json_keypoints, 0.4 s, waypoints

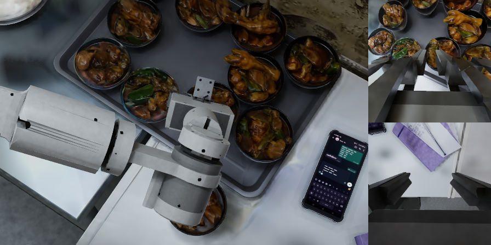R 406 -474 178, 3 1 -100, 0 -100 -1, 74. L 564 27 114, 41 28 -87, 36 -93 -13, 19. Camera 236 -162 1043, 29 19 -94, 55 -84 0
{"right": {"points": [402.2, -475.1, 297.9, 405.5, -426.6, 178.5, 405.8, -520.8, 177.4]}, "left": {"points": [514.8, -6.1, 218.3, 571.0, 9.0, 111.6, 557.1, 45.2, 116.5]}}

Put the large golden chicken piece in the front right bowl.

{"right": {"points": [402.1, -475.0, 297.6, 405.2, -426.6, 178.1, 405.6, -520.8, 177.1]}, "left": {"points": [512.6, -23.0, 230.8, 570.1, -18.2, 124.0, 564.0, 17.8, 128.6]}}
